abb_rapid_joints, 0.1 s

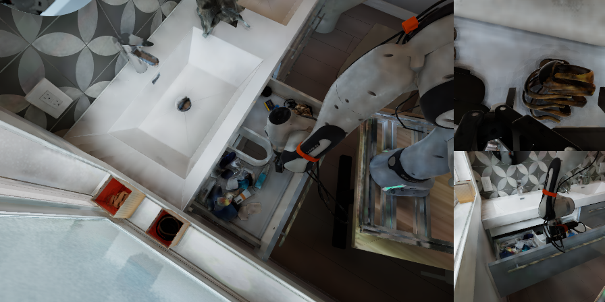R joints 0 34 1 -140 14 157 -7, 375 16 -218, -29 10 -95, 11 99 7, 88. Camera 554 326 751, 7 -29 -95, -97 -23 -1
MoveAbsJ [-0.2,33.8,0.8,-139.7,13.8,156.6,-6.9], vmax, fine, tool0;
g_MoveTo 87.6;

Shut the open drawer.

MoveAbsJ [1.4,24.0,-1.8,-140.6,11.5,147.7,-4.7], vmax, fine, tool0;
g_MoveTo 87.5;
